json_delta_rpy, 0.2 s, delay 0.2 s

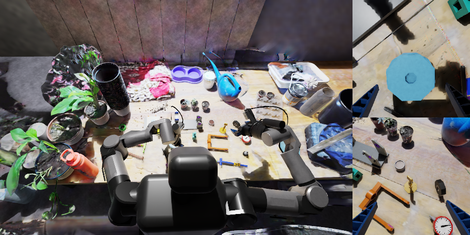R 405 -361 200, 58 29 -76, 44 -90 0, 101. L 374 23 55, 21 -14 -97, -57 -82 0, 95. Camera -89 27 1154, 51 -2 -86, -3 -100 1

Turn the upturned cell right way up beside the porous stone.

{"right": {"position": {"x": -0.2, "y": -0.2, "z": -0.3}}, "left": {"position": {"x": 4.4, "y": -3.3, "z": -16.4}, "rotation": {"roll": 0.7, "pitch": 0.6, "yaw": -0.1}, "grip": 0.93}}
